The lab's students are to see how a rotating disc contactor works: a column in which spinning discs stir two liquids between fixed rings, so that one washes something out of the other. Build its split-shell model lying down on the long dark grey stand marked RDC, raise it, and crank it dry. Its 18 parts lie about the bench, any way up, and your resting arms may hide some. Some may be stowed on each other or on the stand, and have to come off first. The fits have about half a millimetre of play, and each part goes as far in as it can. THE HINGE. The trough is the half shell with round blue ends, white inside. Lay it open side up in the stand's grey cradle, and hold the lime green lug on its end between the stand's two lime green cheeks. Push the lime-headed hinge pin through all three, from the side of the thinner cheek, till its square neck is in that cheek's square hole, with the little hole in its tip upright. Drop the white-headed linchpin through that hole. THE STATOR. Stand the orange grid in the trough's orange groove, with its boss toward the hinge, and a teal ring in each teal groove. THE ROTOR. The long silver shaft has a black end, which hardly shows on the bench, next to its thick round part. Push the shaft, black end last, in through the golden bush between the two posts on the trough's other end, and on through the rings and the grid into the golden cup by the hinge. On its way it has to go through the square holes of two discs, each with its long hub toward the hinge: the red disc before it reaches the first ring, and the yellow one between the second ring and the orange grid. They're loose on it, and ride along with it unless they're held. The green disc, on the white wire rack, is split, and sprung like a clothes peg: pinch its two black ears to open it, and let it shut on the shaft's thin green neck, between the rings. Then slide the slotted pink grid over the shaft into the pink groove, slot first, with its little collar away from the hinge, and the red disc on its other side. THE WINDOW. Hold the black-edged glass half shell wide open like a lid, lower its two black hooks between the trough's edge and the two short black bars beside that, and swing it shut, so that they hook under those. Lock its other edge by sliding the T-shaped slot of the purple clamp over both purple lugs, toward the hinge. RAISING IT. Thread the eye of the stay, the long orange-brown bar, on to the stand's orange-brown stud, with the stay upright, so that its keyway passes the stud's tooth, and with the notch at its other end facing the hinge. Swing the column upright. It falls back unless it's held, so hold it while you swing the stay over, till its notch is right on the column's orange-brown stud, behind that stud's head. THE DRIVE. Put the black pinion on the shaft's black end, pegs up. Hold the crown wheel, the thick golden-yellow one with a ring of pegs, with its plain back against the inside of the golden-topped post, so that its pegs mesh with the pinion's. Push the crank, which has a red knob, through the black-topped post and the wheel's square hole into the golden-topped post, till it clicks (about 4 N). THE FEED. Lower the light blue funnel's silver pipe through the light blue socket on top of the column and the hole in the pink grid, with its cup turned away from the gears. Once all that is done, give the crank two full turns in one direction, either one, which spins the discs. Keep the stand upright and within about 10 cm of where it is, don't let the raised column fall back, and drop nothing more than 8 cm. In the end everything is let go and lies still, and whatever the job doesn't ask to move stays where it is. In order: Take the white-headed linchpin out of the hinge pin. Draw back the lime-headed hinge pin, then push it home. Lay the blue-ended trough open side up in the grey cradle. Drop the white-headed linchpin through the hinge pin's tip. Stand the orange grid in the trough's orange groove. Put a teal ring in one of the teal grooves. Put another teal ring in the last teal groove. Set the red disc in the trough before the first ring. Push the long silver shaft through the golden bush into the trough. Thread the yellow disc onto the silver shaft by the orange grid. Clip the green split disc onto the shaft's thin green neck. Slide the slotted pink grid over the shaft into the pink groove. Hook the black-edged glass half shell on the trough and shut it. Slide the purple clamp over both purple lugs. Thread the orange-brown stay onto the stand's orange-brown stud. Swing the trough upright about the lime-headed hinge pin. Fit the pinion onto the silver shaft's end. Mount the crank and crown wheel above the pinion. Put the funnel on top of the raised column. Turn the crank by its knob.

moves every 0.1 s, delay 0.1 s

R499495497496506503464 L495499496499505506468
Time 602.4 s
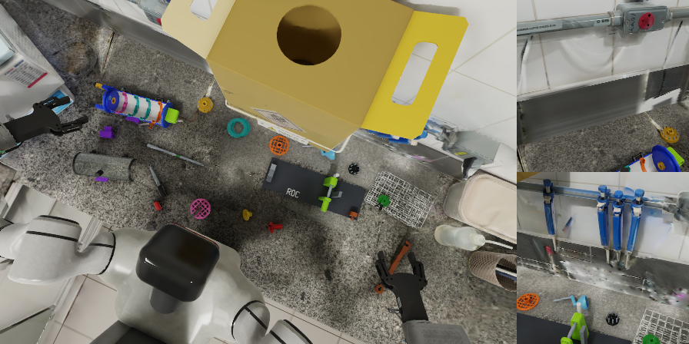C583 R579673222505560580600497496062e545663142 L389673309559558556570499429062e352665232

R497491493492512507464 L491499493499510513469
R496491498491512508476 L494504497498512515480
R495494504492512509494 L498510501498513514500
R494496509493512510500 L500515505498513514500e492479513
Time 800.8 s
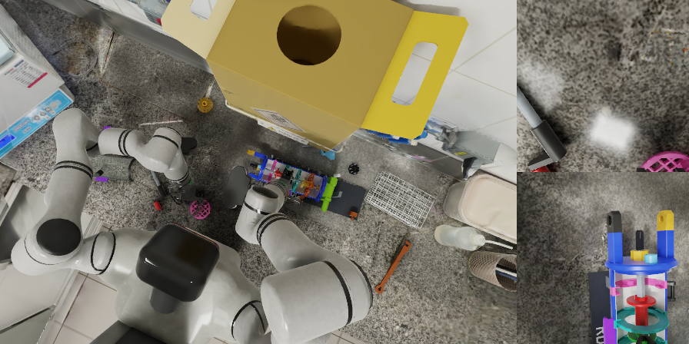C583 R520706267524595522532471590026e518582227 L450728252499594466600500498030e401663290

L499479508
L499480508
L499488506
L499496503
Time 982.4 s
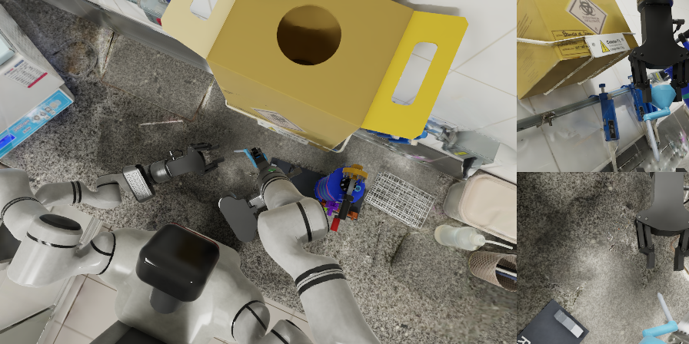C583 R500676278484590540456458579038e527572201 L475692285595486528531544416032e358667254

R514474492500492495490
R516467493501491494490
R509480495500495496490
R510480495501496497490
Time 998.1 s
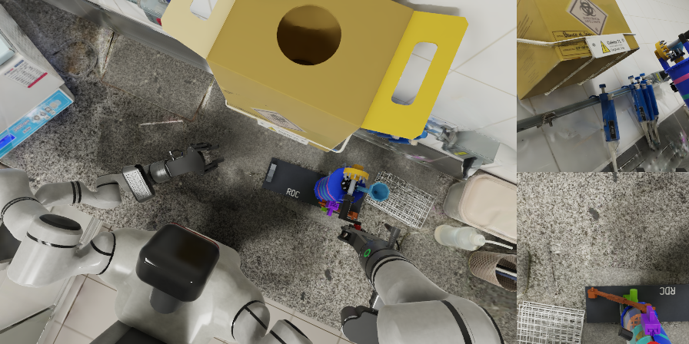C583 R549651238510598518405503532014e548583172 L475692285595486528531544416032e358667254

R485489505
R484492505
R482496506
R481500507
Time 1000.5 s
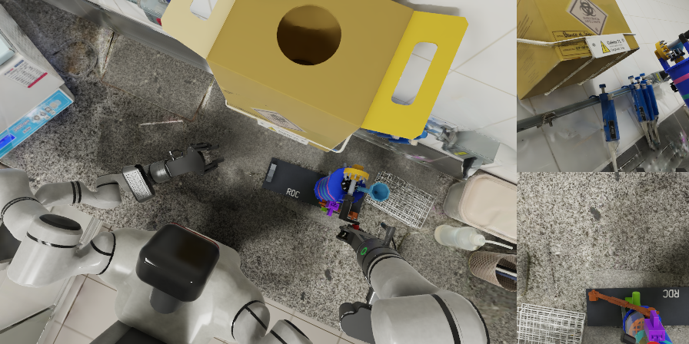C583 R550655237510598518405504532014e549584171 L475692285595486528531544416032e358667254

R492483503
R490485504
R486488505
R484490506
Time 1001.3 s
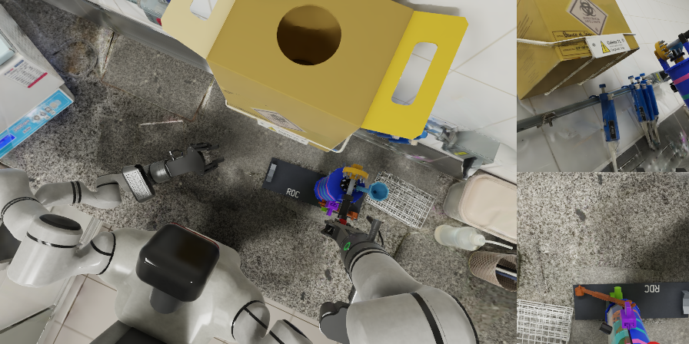C583 R539647241510598518405503532014e545579176 L475692285595486528531544416032e358667254

R487512504
R488515504
R494517502
R497518501
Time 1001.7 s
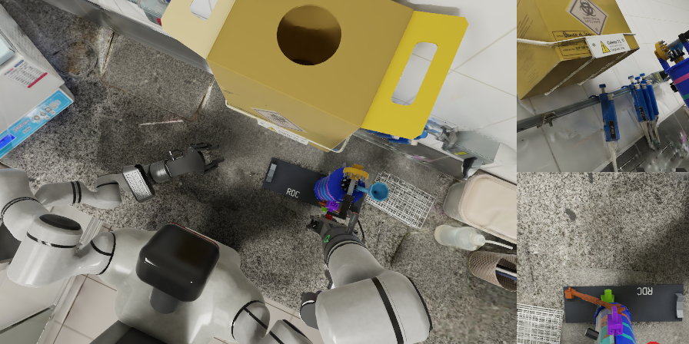C583 R534652243510598518405504532014e544578178 L475692285595486528531544416032e358667254

R503518500
R507517498
R511515497
R513513496
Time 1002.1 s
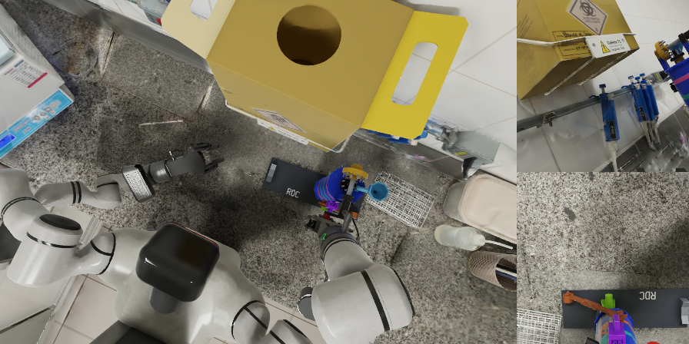C583 R536659242510598518405504532014e545579177 L475692285595486528531544416032e358667254

R515508495
R515505495
R511503496
R509500497
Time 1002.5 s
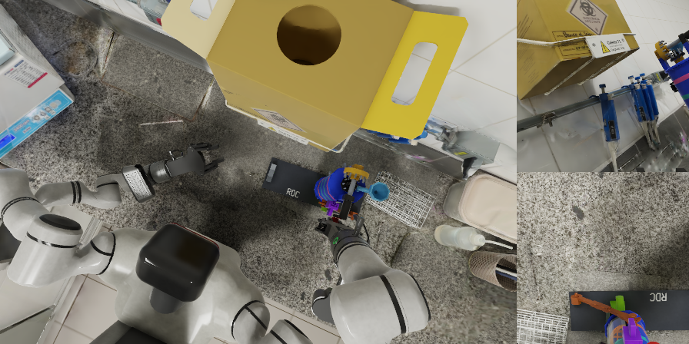C583 R541662241510598519405504532014e547581174 L475692285595486528531544416032e358667254

R509498497
R508498497
R506498499
R506498499
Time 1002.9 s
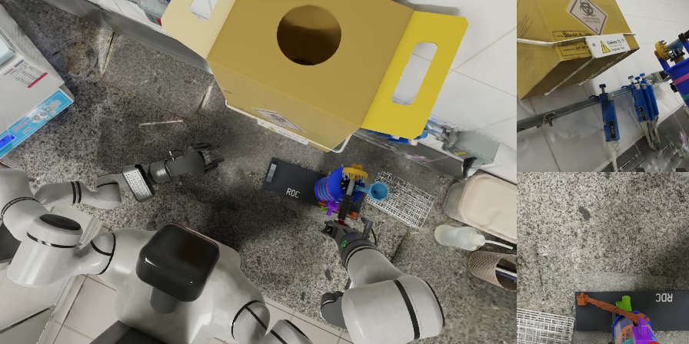C583 R544662239510598518405504531014e548582173 L475692285595486528531544416032e358667254

R504499499
R504498499
R506496498
R505497499
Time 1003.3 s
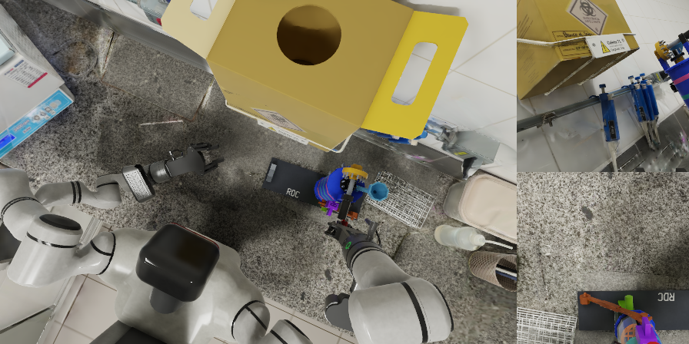C583 R546661239510598518405504531014e549583172 L475692285595486528531544416032e358667254

hold
hold
hold
hold
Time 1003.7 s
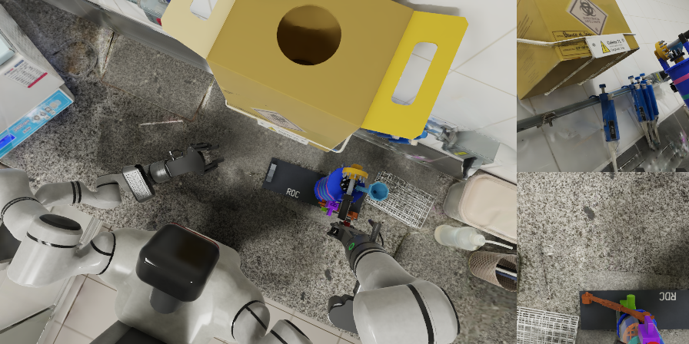C583 R546661239510598518405504532014e549583172 L475692285595486528531544416032e358667254

hold
hold
R500500500501500500517
R500500500501500500517
R499500500500500500512
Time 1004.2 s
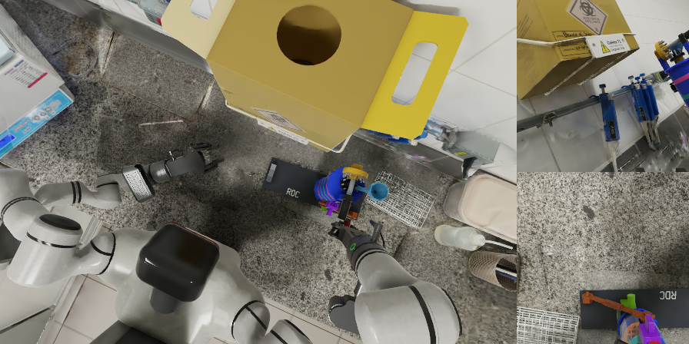C583 R547661239510598519405503532023e549584171 L475692285595486528531544416032e358667254

hold
hold
hold
hold
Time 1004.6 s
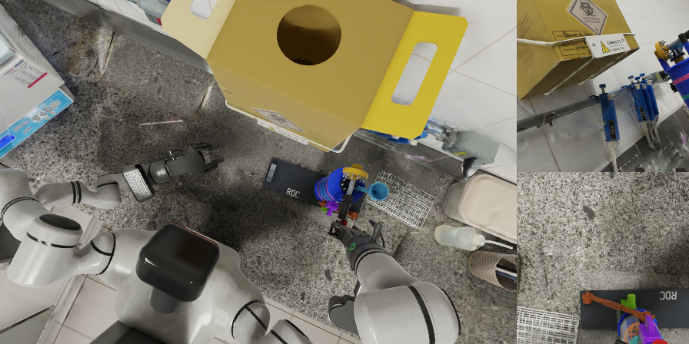C583 R547661239510598519405503532030e549584171 L475692285595486528531544416032e358667254

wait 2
R499494499
R499488498
R499482497
R498478495
R497473494
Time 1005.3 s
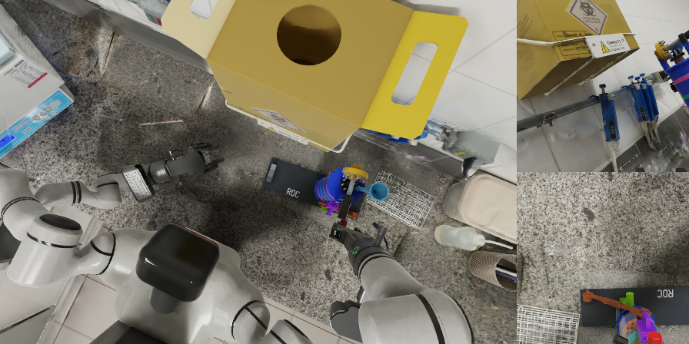C583 R546655238510598519405503533030e549583171 L475692285595486528531544416032e358667254

R497470494
R498482496
R499495498
hold
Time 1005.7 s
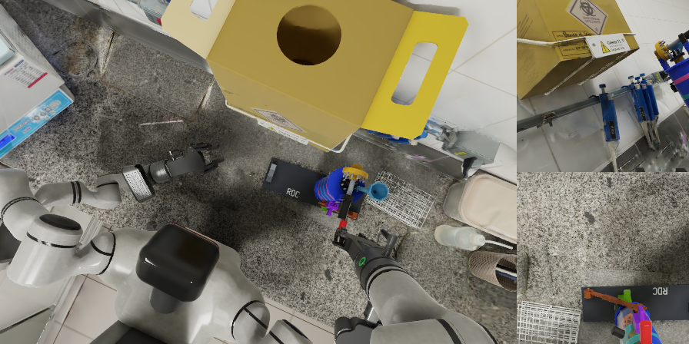C583 R545646236510598519405503532030e548583172 L475692285595486528531544416032e358667254

hold
hold
hold
hold
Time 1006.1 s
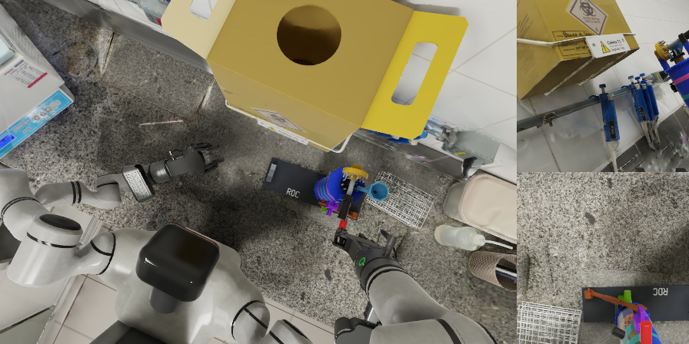C583 R545646236510598519405503532030e548583172 L475692285595486528531544416032e358667254

hold
hold
hold
hold
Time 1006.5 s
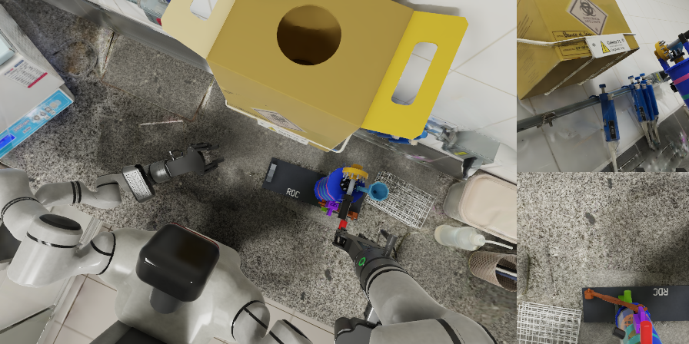C583 R545646236510598519405503532030e548583172 L475692285595486528531544416032e358667254

hold
hold
hold
hold
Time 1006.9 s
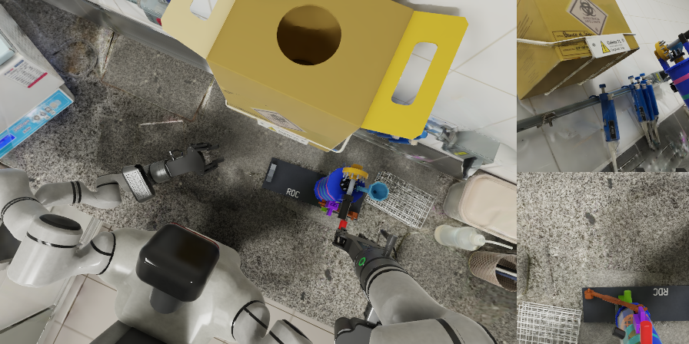C583 R545646236510598519405503532030e548583172 L475692285595486528531544416032e358667254

done
